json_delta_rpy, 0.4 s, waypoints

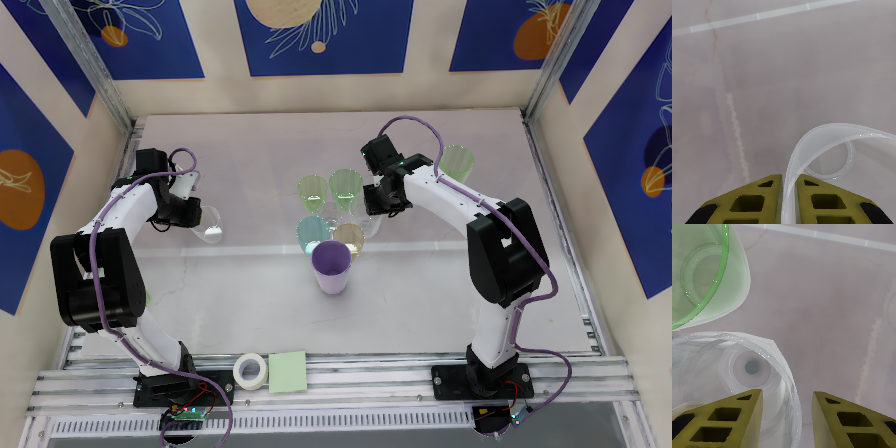R 387 -119 86, 36 8 -93, 16 -99 -3, 25. L 374 327 74, 35 -10 -93, -19 -98 3, 5. Camera -177 -15 948, 51 0 -86, -2 -100 -2

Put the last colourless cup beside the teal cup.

{"right": {"position": {"x": -12.7, "y": -13.5, "z": 42.5}, "rotation": {"roll": -0.1, "pitch": 0.3, "yaw": 0.0}}, "left": {"position": {"x": 0.6, "y": -12.1, "z": 27.4}, "rotation": {"roll": 0.0, "pitch": 0.2, "yaw": -0.5}, "grip": 0.00}}
